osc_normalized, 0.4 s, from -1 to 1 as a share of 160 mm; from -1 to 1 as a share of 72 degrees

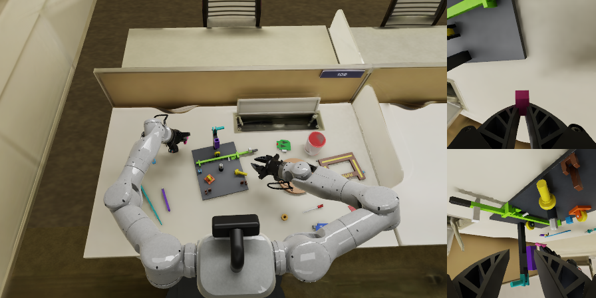R 455 -131 134, 52 67 -53, -76 64 6, 29. L 613 202 84, 36 -40 -85, 3 91 -41, 13. Camera -106 45 1272, 48 -3 -87, -4 -100 1

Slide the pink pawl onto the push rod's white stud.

[-0.352, 0.049, 0.142, 0.115, -0.111, 0.400, 0.33, -0.477, -0.357, 0.220, -0.262, 0.282, 0.146, 1.00]
